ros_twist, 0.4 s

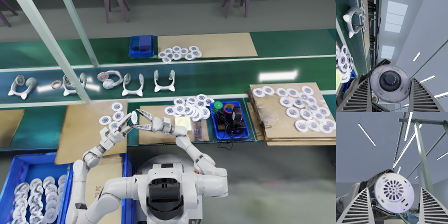R 466 182 298, 5 85 53, 100 -7 1, 107. L 455 202 308, 69 -71 13, 1 19 98, 89. Camera -194 -31 1414, 53 1 -85, -2 -100 -3

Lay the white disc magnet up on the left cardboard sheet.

right_twist: {linear: {x: -0.001, y: -0.018, z: -0.012}, angular: {x: 0.00, y: 0.00, z: 0.00}}
right_gripper: {position: 0.110}
left_twist: {linear: {x: -0.018, y: 0.022, z: -0.003}, angular: {x: 0.00, y: 0.00, z: 0.00}}
left_gripper: {position: 0.086}
